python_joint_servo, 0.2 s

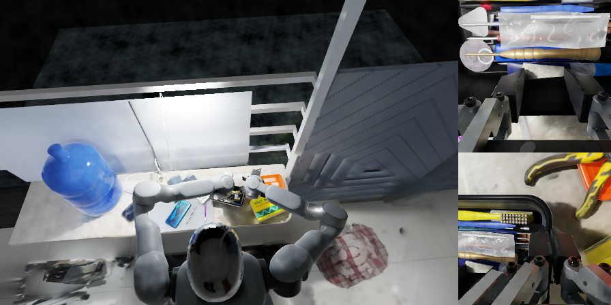R joints -7 42 -44 104 139 -13 70, 481 -151 52, 27 9 -96, -33 -93 -18, 4. L joints -19 -78 76 -86 -149 30 -64, 455 -48 35, 11 -5 -99, -34 -94 1, 40. Camera -99 -33 1412, 54 -3 -84, -8 -100 -1
right.servo_j([-0.120, 0.735, -0.763, 1.818, 2.423, -0.221, 1.228])
right.gripper.move(0.004)
left.servo_j([-0.339, -1.356, 1.326, -1.500, -2.597, 0.530, -1.112])
left.gripper.move(0.040)

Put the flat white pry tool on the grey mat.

right.gripper.move(0.000)
left.servo_j([-0.344, -1.349, 1.322, -1.509, -2.605, 0.528, -1.120])
left.gripper.move(0.035)
